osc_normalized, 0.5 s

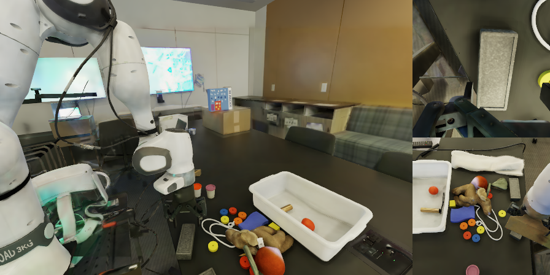R 387 40 78, 0 -7 -100, 91 -41 3, 77. Camera 277 -432 553, 38 88 -30, 91 -41 -5

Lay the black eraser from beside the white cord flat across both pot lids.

[-0.011, -0.027, -0.070, 0.046, 0.008, -0.051, -0.81]
